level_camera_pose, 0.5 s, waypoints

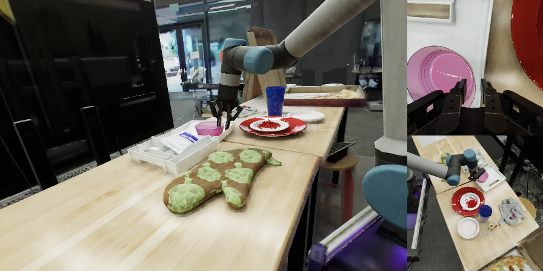R 55 225 767, -20 98 7, 92 21 -34, 22. Camera 280, -3 33 94, 100 10 0
R514556442480598507592521466022

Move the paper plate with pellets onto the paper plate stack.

R521548442477597507592524468022
